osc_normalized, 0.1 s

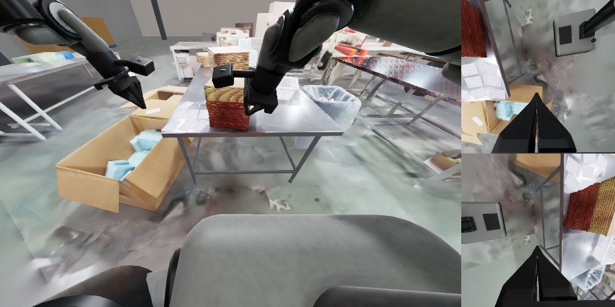R 399 10 317, 36 21 -91, 93 -5 35, 0. L 445 334 314, 6 -25 -97, -98 14 -10, 0. Base. Camera 63 61 499, 69 0 -72, 0 -100 0

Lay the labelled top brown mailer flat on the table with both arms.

[0.000, 0.000, 0.000, 0.000, 0.000, 0.000, 1.00, 0.000, 0.000, 0.000, 0.000, 0.000, 0.000, 1.00, 0.031, -0.005, 0.000]
